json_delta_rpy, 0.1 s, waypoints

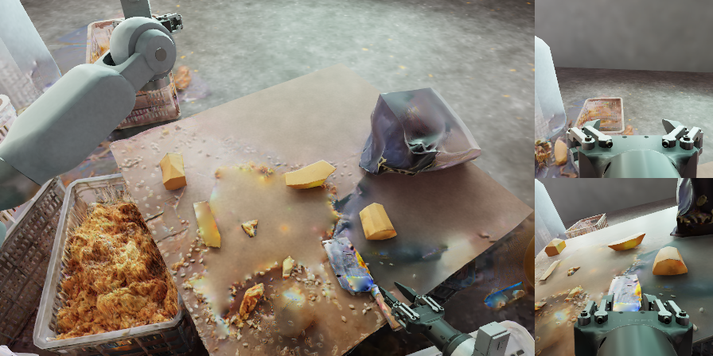R 570 -337 89, 72 57 -39, 51 -82 -25, 44. L 907 280 483, 86 41 -29, 43 -90 0, 93. Camera 187 -134 866, 63 13 -76, 20 -98 0

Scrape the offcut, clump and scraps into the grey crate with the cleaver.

{"right": {"position": {"x": -12.9, "y": -1.5, "z": -8.8}, "rotation": {"roll": 1.3, "pitch": -0.8, "yaw": 0.1}}, "left": {"position": {"x": 0.1, "y": 0.1, "z": 0.1}, "rotation": {"roll": -0.4, "pitch": 0.2, "yaw": -0.3}, "grip": 0.93}}
